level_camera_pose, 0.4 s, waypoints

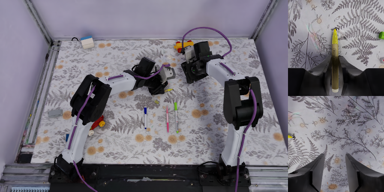R 203 917 618, -21 87 45, 89 -2 45, 38. L 65 959 584, 74 65 17, 23 0 -97, 10. Camera 978, -2 87 50, 100 3 0
R551729404479587545589498545038 L516740396574565517523500403010

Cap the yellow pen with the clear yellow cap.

R550729404479587544589499545038 L517727396575562523532496405000
